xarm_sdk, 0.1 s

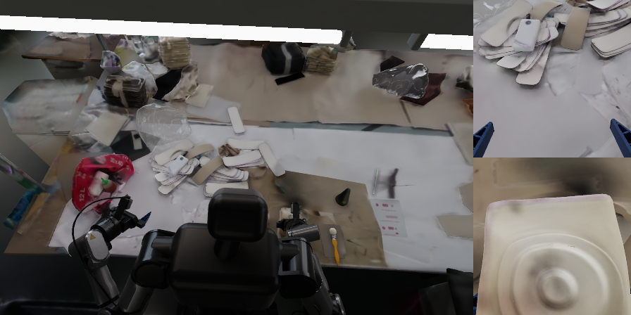R 288 -289 97, 52 0 -86, -1 -100 0, 92. L 248 416 259, 77 -30 -57, -37 -93 -1, 101. Camera -192 -34 1362, 56 2 -83, 6 -100 1
right.set_servo_cartesian([287.8, -289.3, 97.0, -179.7, -31.1, -0.8])
right.set_gripper_position(774)
left.set_servo_cartesian([247.7, 415.9, 258.9, -178.6, -55.3, -22.8])
left.set_gripper_position(850)

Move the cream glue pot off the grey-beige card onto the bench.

right.set_servo_cartesian([294.3, -291.9, 104.6, -180.0, -32.2, -0.7])
right.set_gripper_position(426)
